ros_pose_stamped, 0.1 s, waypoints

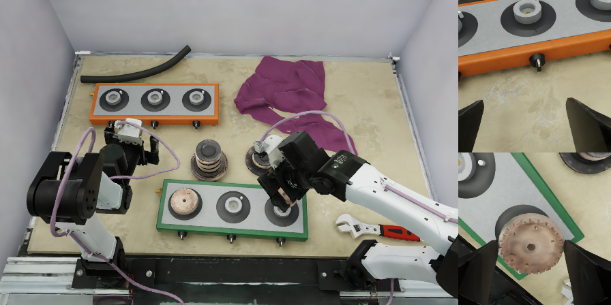R 187 -114 125, 33 37 -87, 74 -67 0, 72. L 369 278 67, 97 -14 -22, -15 -99 -7, 88. Camera -175 32 962, 49 -1 -87, 1 -100 1
right_pose: {position: {x: 0.1866, y: -0.1141, z: 0.1252}, orientation: {x: -0.883, y: -0.392, z: -0.235, w: 0.104}}
right_gripper: {position: 0.0723}
left_pose: {position: {x: 0.3688, y: 0.2778, z: 0.0673}, orientation: {x: 0.776, y: -0.081, z: 0.625, w: 0.023}}
left_gripper: {position: 0.0882}

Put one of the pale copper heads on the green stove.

right_pose: {position: {x: 0.1746, y: -0.1162, z: 0.1032}, orientation: {x: -0.885, y: -0.397, z: -0.220, w: 0.102}}
right_gripper: {position: 0.0566}
left_pose: {position: {x: 0.3688, y: 0.2778, z: 0.0674}, orientation: {x: 0.776, y: -0.081, z: 0.626, w: 0.023}}
